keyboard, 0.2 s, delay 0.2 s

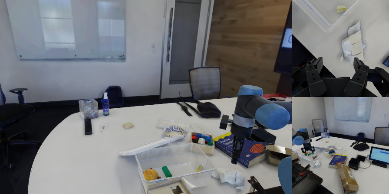R 392 480 627, 0 100 -1, 47 1 88, 64. Camera 661, 1 34 94, 100 -4 0

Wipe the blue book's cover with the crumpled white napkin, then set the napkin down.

> w1
